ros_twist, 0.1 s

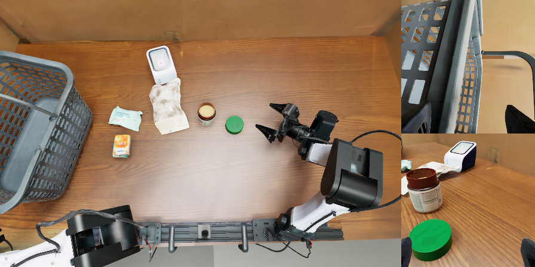R 371 -215 94, 58 79 -18, 80 -60 -2, 92. L 70 561 294, 83 52 -20, 16 13 98, 55. Camera 52 18 902, 31 -1 -95, -2 -100 0

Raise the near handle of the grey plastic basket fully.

right_twist: {linear: {x: 0.000, y: 0.000, z: 0.000}, angular: {x: 0.00, y: 0.00, z: 0.00}}
right_gripper: {position: 0.092}
left_twist: {linear: {x: 0.004, y: 0.002, z: 0.055}, angular: {x: 0.00, y: 0.00, z: 0.00}}
left_gripper: {position: 0.054}
